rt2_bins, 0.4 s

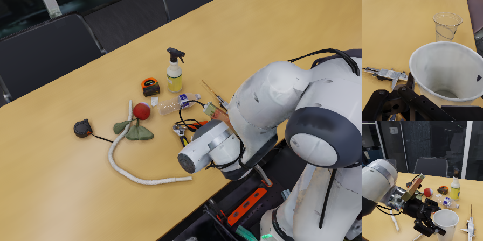R 367 -103 157, 22 -88 -43, -97 -24 0, 82. Camera 36 390 1057, 44 -30 -85, -57 -82 0

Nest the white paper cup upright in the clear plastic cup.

0 129 113 149 128 128 118 21
